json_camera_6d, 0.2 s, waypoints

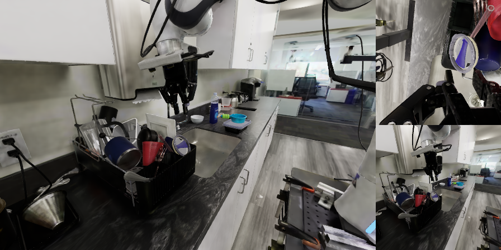R -24 -50 529, 15 95 28, -89 0 45, 32. Camera 441, 0 -94 -34
{"arm": {"position": [-0.024, -0.050, 0.529], "rotation": [-0.424, 0.315, -0.849, -0.894, 0.005, 0.448], "gripper": 0.032}}

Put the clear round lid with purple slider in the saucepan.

{"arm": {"position": [-0.027, -0.048, 0.531], "rotation": [-0.422, 0.315, -0.850, -0.894, 0.011, 0.448], "gripper": 0.032}}
